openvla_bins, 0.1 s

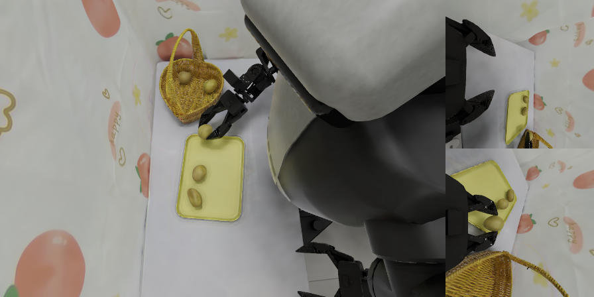R -62 -55 788, -71 65 27, -55 -75 36, 46. L 193 329 619, -81 15 57, 4 -95 31, 92. Camera 808, 0 -32 -95

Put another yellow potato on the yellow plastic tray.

125 140 132 132 129 122 89 128 128 128 128 128 128 255
